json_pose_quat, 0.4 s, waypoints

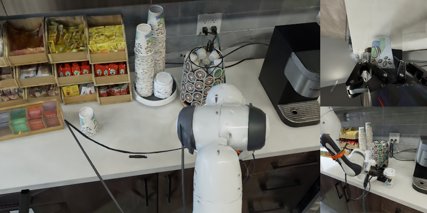R 522 -439 69, 26 -89 -38, 96 28 -1, 80. Camera -189 200 1138, 64 -18 -74, -27 -96 0
{"arm": {"position": [0.522, -0.439, 0.069], "rotation": [0.444, 0.494, 0.667, -0.338], "gripper": 0.080}}

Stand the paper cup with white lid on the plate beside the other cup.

{"arm": {"position": [0.513, -0.425, 0.127], "rotation": [0.438, 0.501, 0.668, -0.334]}}
